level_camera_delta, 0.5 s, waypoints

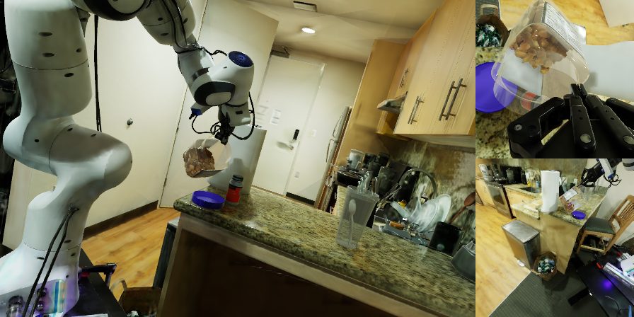R -14 130 1092, 4 72 69, 30 -67 68, 4. Camera 351, 4 16 99, 97 -26 0

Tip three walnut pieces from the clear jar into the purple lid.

R503556495545501528496
